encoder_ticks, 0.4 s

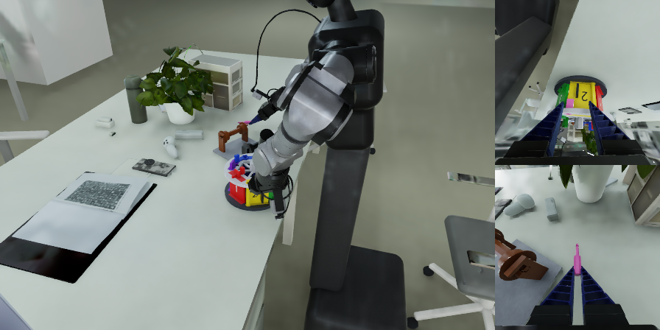R joints -33 -75 79 -111 26 42 27, 390 -326 63, 78 4 -62, 3 -100 -3, 14. L joints 1 97 -51 -132 64 10 -71, 177 227 101, 20 -47 -86, 87 49 -7, 51. Camera -52 1177 834, 25 -80 -54, -96 -29 0
1675,1190,2949,788,2347,2526,2351,14,2063,3149,1466,547,2778,2166,1237,51

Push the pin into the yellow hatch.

1536,1066,2940,510,2008,2599,2267,0,2064,3202,1558,651,3555,2325,1659,103
